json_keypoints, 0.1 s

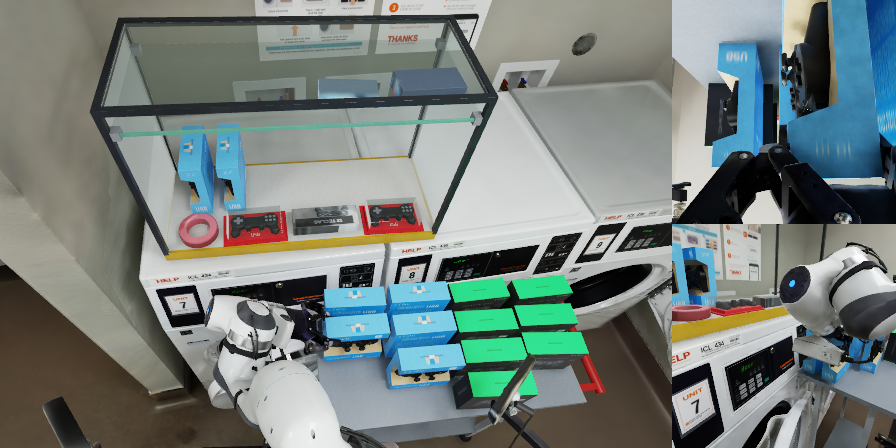R 416 -102 -36, 6 -85 -52, 100 6 1, 56. Camera 4 -12 1028, 58 -8 -81, -5 -100 7
{"arm": {"points": [409.2, 0.0, 26.1, 377.8, -104.7, -36.3, 454.1, -99.9, -35.9]}}

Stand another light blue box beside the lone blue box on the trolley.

{"arm": {"points": [408.7, 0.3, 27.3, 394.6, -103.2, -35.3, 436.0, -100.6, -35.2]}}
